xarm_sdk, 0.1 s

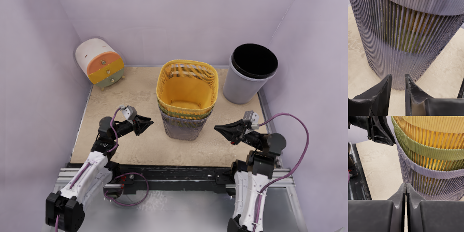R 135 -166 315, 46 89 4, 89 -46 -2, 0. L 221 120 208, 54 -84 -7, -82 -55 15, 16. Camera -163 13 952, 48 -1 -88, 0 -100 1
right.set_servo_cartesian([135.1, -166.1, 314.7, -25.2, -87.7, -92.3])
right.set_gripper_position(0)
left.set_servo_cartesian([220.8, 120.2, 207.9, 113.3, -80.5, 10.0])
left.set_gripper_position(157)

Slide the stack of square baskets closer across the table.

right.set_servo_cartesian([153.1, -168.9, 272.2, -19.1, -87.1, -101.6])
left.set_servo_cartesian([205.6, 107.5, 213.2, 98.9, -85.2, 17.9])
left.set_gripper_position(141)
